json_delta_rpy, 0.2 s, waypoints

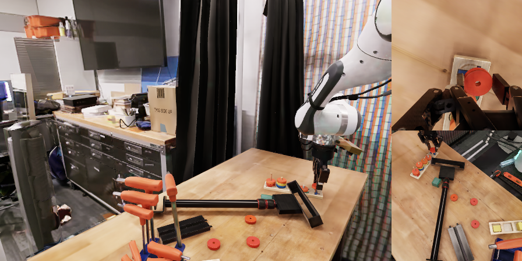R 381 -420 49, 0 0 -100, -50 87 0, 35. Camera 153 463 475, 68 -69 -25, -72 -70 -2

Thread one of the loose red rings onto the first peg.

{"arm": {"position": {"x": 5.9, "y": -3.7, "z": -7.0}, "rotation": {"roll": -0.1, "pitch": 0.2, "yaw": -0.9}, "grip": 0.00}}
